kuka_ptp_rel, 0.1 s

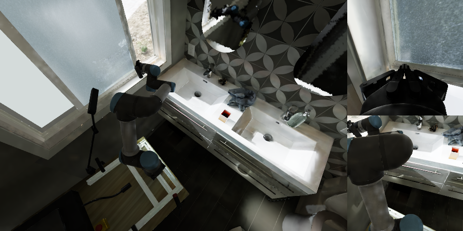R joints -153 -66 96 -168 -40 -125, 474 605 227, 7 90 -42, 3 42 91, 1. Camera -106 -306 1109, 40 35 -85, 65 -76 -1

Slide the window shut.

PTP_REL {A1 -0.22, A2 0.46, A3 -0.64, A4 0.37, A5 0.17, A6 -0.23}
GRIP(0.0)
